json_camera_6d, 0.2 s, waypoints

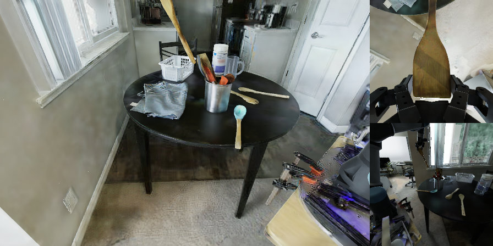R -64 -374 485, -48 82 30, 61 56 -56, 57. Camera 486, 2 -82 -57
{"arm": {"position": [-0.064, -0.374, 0.485], "rotation": [0.634, 0.084, 0.769, 0.607, 0.561, -0.563], "gripper": 0.057}}

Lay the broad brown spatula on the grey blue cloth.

{"arm": {"position": [-0.061, -0.373, 0.489], "rotation": [0.633, 0.084, 0.770, 0.606, 0.565, -0.560], "gripper": 0.017}}
